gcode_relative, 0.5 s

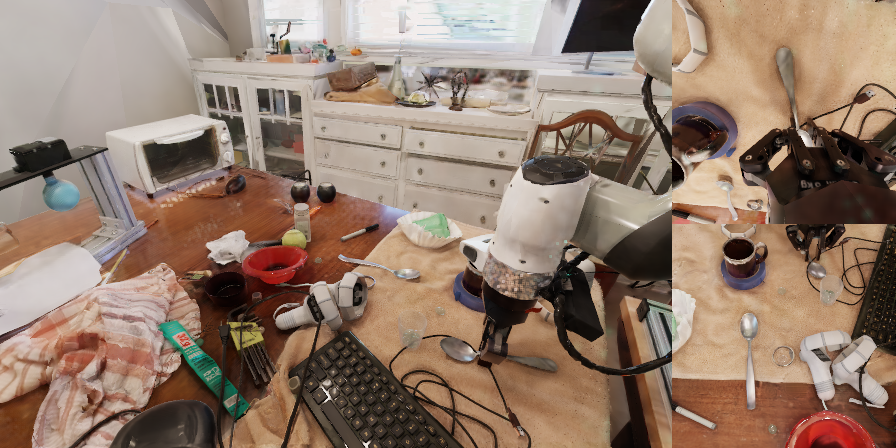R 354 92 24, 1 -1 -100, -13 99 -1, 23. Camera 381 537 512, 45 -73 -52, -85 -52 -1

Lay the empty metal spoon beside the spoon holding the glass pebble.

G91 G1 X-0.2 Y0.2 Z0.1 A0.0 B-0.1 C0.2 S0.1
